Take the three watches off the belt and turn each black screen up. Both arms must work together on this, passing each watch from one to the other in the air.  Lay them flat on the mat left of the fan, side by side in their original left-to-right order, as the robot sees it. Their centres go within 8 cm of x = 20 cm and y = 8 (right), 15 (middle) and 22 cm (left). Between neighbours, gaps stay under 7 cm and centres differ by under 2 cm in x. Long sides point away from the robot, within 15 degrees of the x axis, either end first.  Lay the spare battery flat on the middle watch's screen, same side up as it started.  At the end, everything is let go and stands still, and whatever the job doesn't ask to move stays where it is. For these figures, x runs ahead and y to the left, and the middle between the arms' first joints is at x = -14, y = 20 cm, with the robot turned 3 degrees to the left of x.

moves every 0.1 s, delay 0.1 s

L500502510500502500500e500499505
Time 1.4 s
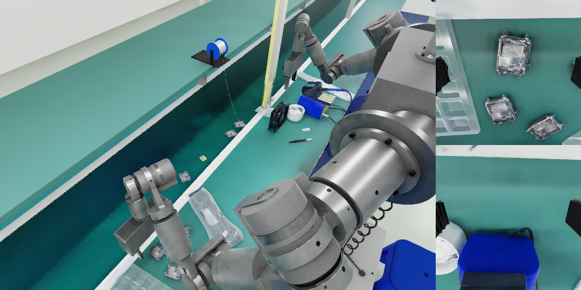C545 R598694568501600501555499584096e648678566 L444704347499600500558501582096e483689317

L502507538501508498500e500496519
L507511571502515497500e499492535
L514513596502520497500e500486548
L522513607501522498500e502481555
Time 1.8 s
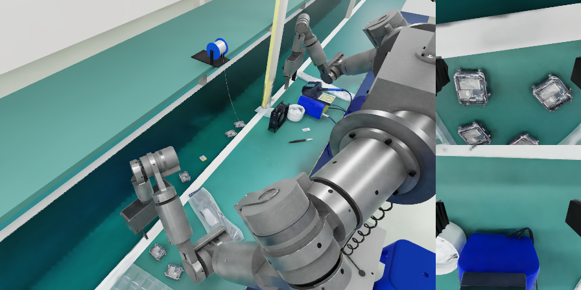C545 R598694568501600501555499584096e648678566 L446708370502600502570498571096e483686327

L528511607500522500500e503477557
L531509599500521501500e505474555
L528505580500517503500e506475547
L522503560499512503500e506478537
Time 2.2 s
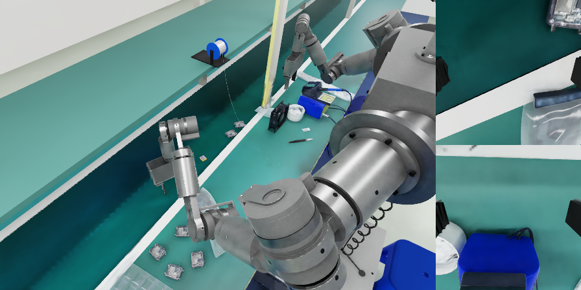C545 R598694568501600501555499584096e648678566 L459713414502600501589497546096e485677350

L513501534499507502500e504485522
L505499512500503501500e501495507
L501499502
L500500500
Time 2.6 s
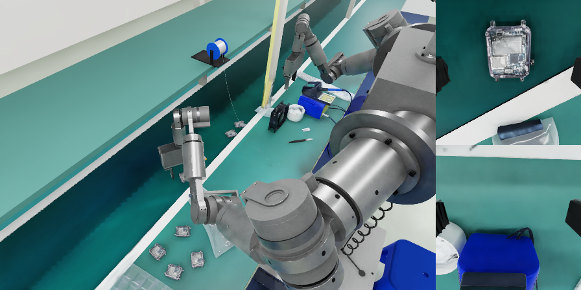C545 R598694568501600501555499584096e648678566 L463713427500600501593500537096e486672359

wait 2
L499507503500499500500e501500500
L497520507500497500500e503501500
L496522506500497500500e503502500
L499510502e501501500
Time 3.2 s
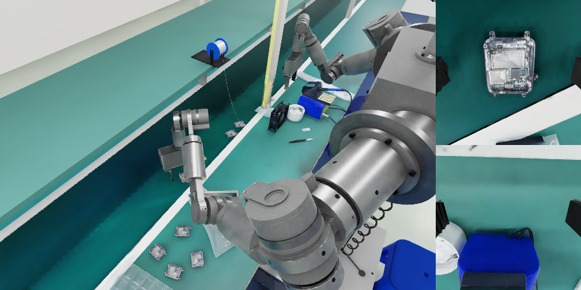C545 R598694568501600501555499584096e648678566 L462719429500600501592500539096e487672358

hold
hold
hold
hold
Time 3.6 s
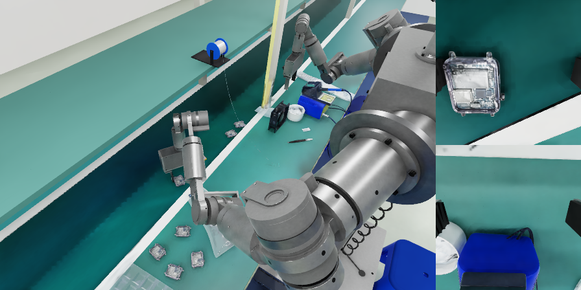C545 R598694568501600501555499584096e648678566 L462720429500600501592500540096e487672359

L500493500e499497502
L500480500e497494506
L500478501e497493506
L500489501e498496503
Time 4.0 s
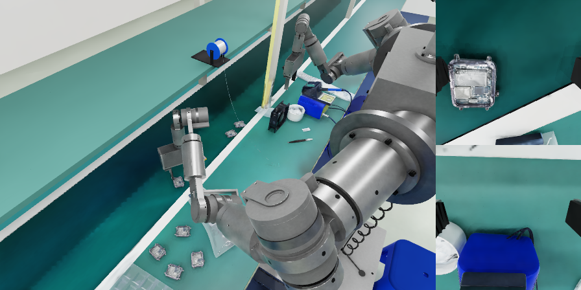C545 R598694568501600501555499584096e648678566 L462715429500600501592500540096e486671359

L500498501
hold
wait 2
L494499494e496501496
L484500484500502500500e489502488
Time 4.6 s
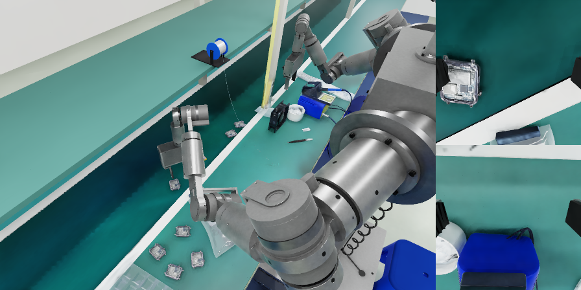C545 R598694568501600501555499584096e648678566 L462713428500600501592500540096e486670360

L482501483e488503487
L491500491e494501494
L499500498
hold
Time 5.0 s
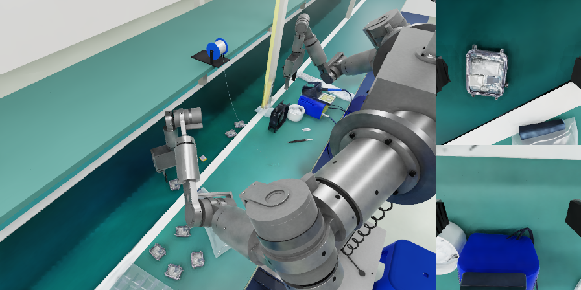C545 R598694568501600501555499584096e648678566 L457713424500600501592500538096e482671356

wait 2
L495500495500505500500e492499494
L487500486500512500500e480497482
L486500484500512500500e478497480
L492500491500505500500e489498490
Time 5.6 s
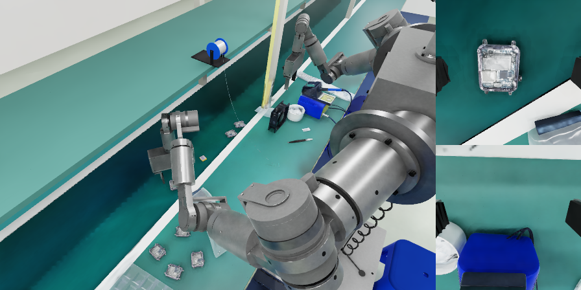C545 R598694568501600501555499584096e648678566 L454714420500600501596499528096e478671352

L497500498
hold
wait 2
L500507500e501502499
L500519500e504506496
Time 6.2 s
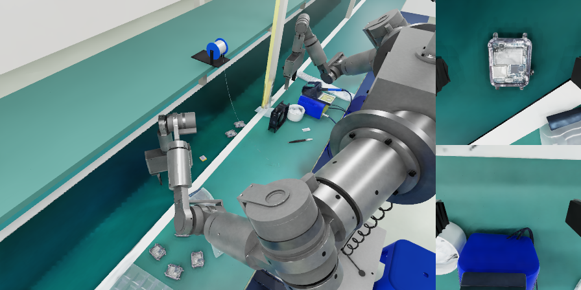C545 R598694568501600501555499584096e648678566 L453714419500600501597499525096e476670350

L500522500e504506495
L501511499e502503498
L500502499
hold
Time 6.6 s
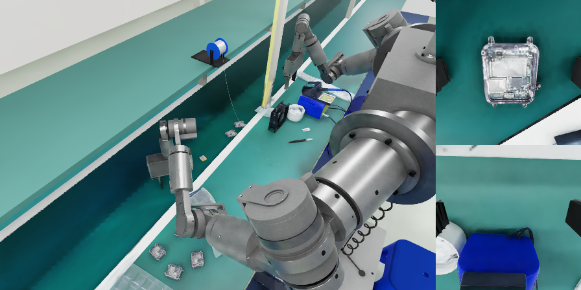C545 R598694568501600501555499584096e648678566 L453720419500600501597499525096e477672348

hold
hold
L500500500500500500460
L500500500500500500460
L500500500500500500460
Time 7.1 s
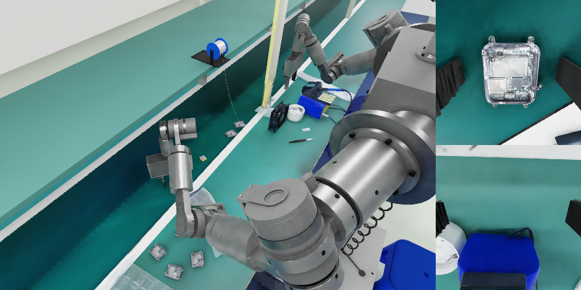C545 R598694568501600501555499584096e648678566 L453720419500600501597499525066e477672348

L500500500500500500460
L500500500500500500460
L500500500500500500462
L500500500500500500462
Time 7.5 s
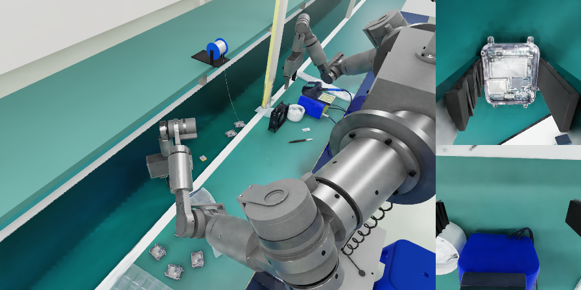C545 R598694568501600501555499584096e648678566 L453720419500600501597499525039e477672348

L500500500500500500462
L500494500
L500488500
L500486501
L500486501
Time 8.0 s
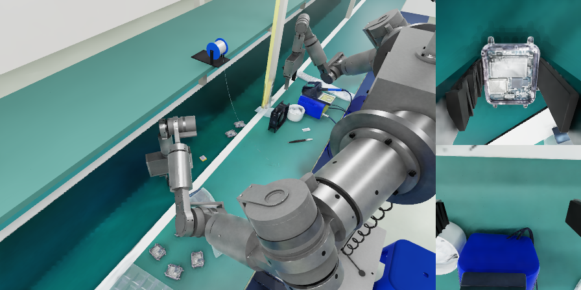C545 R598694568501600501555499584096e648678566 L453717419500600501597499525039e476671349

L500486500
L500492500
hold
hold
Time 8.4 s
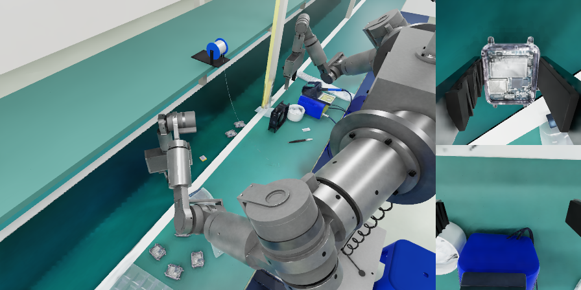C545 R598694568501600501555499584096e648678566 L453713419500600501597499525039e476670350

hold
L507500504501499498490e503501501
L524500515506497492490e509505503
L546497528511495484490e517510505
L566491537515493477490e525514507
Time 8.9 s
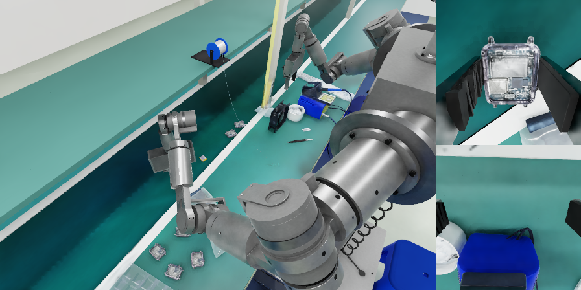C545 R598694568501600501555499584096e648678566 L460712424509599508595489528039e479672351

L582479544518490470490e533518507
L587465543518488464490e539519508
L588449542518487458490e546520507
L579435535517486454490e550519506
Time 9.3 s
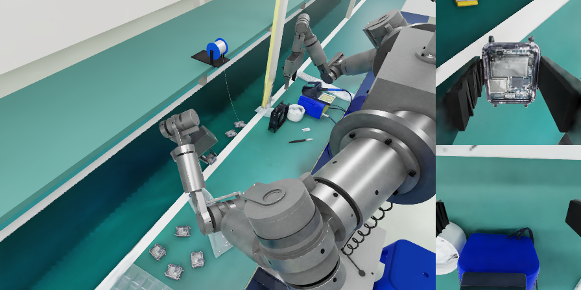C545 R598694568501600501555499584096e648678566 L496700442551578537571438533039e493679354

L563427524514486452490e552517504
L546422514512488451490e554515503
L525425503510490453490e552511502
L509432495509491455490e551508500
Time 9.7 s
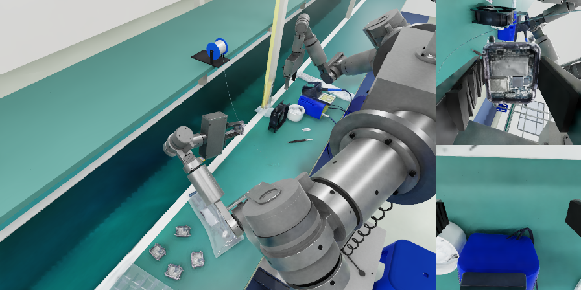C545 R598694568501600501555499584096e648678566 L520666451577517561502403524039e515685356

L497446490507493461490e545505499
L490460487505495469490e536502499
L489472488504497476490e528500500
L493486493502499487490e515500500
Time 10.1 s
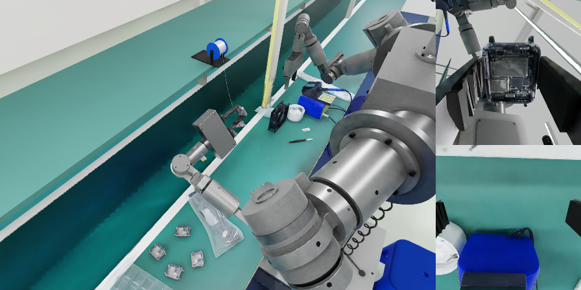C545 R598694568501600501555499584096e648678566 L519644447567470568449415513039e533688356

L497495497501499495490e506500499
hold
hold
hold
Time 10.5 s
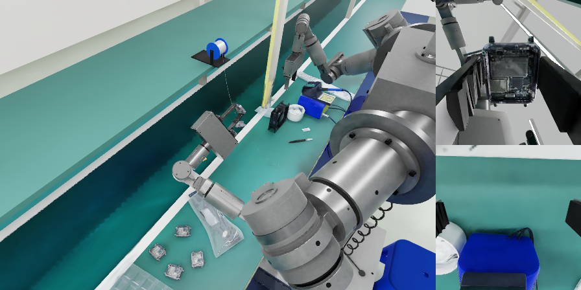C545 R598694568501600501555499584096e648678566 L517641446563463568442420511039e536688356

hold
R499498499500499501500e499499500
R497492496498496503500e498498502
R494485492496491506500e496496504
R492478489496487509500e494494505
R491471485495483511500e492492506
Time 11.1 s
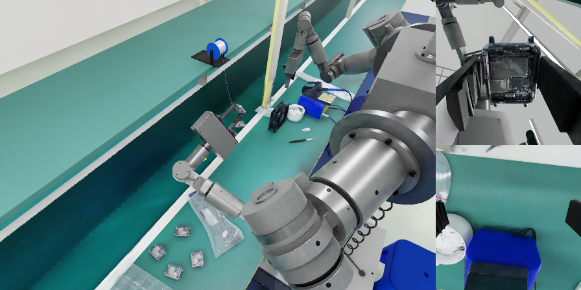C545 R596689565495600496546506589096e647677567 L517641446563463568442420511039e536688356

R493466484495481512500e490490507
R496463483496479514500e491489508
R499460481497476516500e491488509
R503460482499475516500e490487509
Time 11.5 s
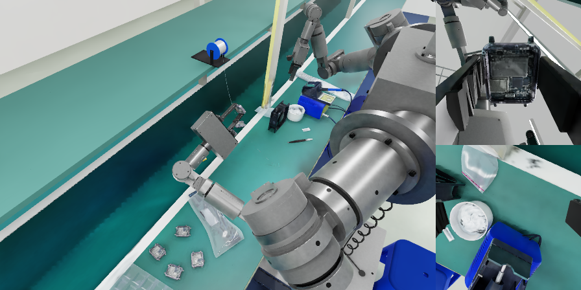C545 R593674557478596485513518597096e643673570 L517641446563463568442420511039e536688356

R507461483501474516500e490487509
R511462484502473517500e491486509
R514466486503475516500e492487508
R516471488505477514500e492487508
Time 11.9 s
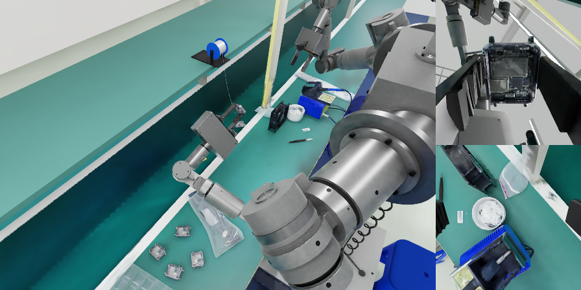C545 R597657549463589474468514594096e639667574 L517641446563463568442420511039e536688356

R517477490506479513500e493488507
R516482492506481511500e495490506
R513486494505485509500e496491505
R510490496504489507500e497494504
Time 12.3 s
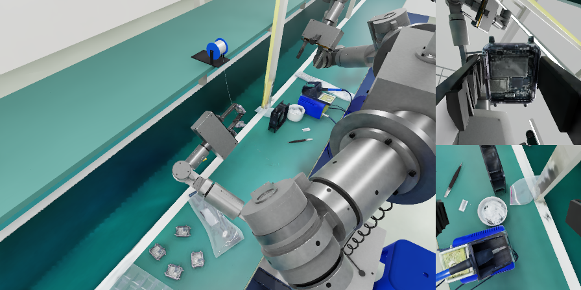C545 R604648544456584468440499580096e637662576 L517641446563463568442420511039e536688356

R506495498502494504500e499497502
R502499500e500499501
hold
hold
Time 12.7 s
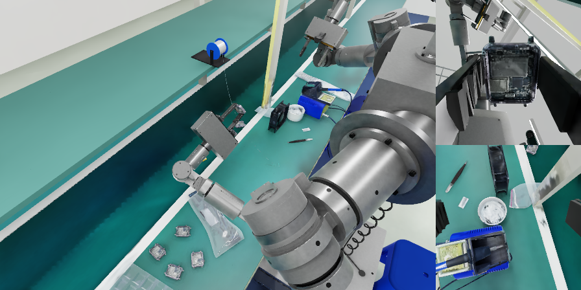C545 R607646544455583467434494575096e636661577 L517641446563463568442420511039e536688356

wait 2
R495500497e495500498
R484499488498500500500e483501490
R470497475496500501500e468502480
R457495462494501501500e454502469
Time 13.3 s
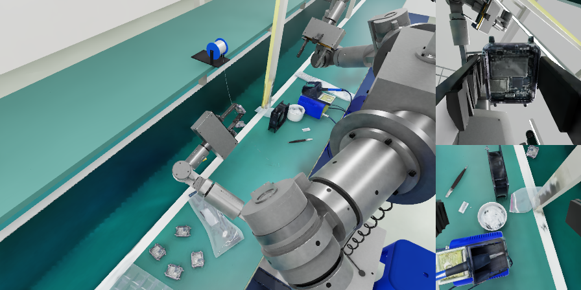C545 R601646540454582466434495575096e630661573 L517641446563463568442420511039e536688356

R449491450494500502500e445499458
R446486439494499502500e440494449
R448481429495499502500e440489441
R451475420496499503500e441483434
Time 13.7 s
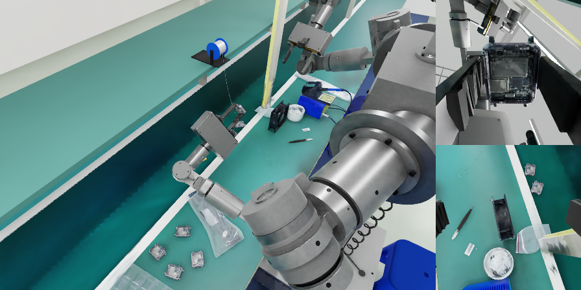C545 R579641517452578459435500576096e607660554 L517641446563463568442420511039e536688356

R459472417496499504500e448479430
R469469416498499505500e457475429
R479469419499498506500e465473432
R487471426499498506500e475475438
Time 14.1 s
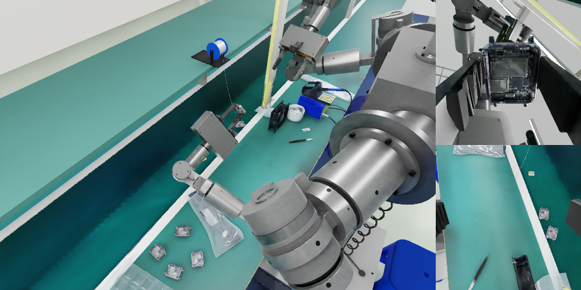C545 R562629482447573456435499576096e586651526 L517641446563463568442420511039e536688356

R494475439499499505500e483478448
R499481454500499504500e490483461
R501489473500499503500e495490478
R501496490e499497492
